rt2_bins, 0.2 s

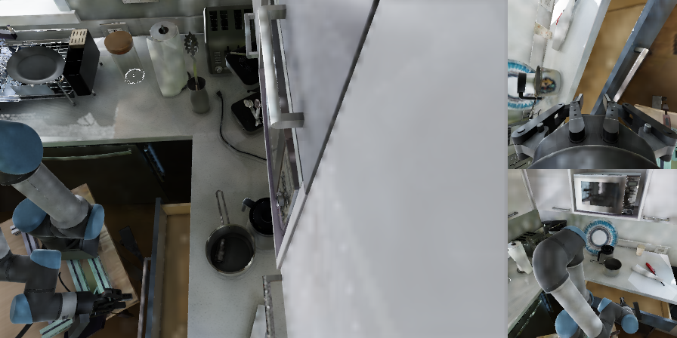R 271 -269 71, 71 9 -69, -62 -39 -68, 42. Camera 686 -410 1238, 3 45 -89, 100 -7 0

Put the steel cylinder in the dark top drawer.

0 142 134 150 113 147 139 129
